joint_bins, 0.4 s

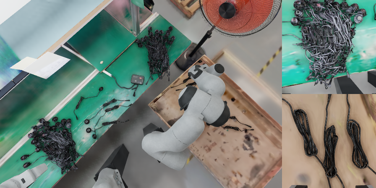R joints -66 43 -7 -110 11 152 -113, 174 -819 142, 1 -1 -100, 98 -22 1, 47. L joints 11 -37 18 -155 10 120 65, 307 397 453, 4 -3 -100, 0 -100 3, 78. Camera 226 -239 1246, 13 -10 -99, -59 -81 0

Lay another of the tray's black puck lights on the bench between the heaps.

130 130 132 112 128 146 126 127 128 128 128 128 128 128 128 255
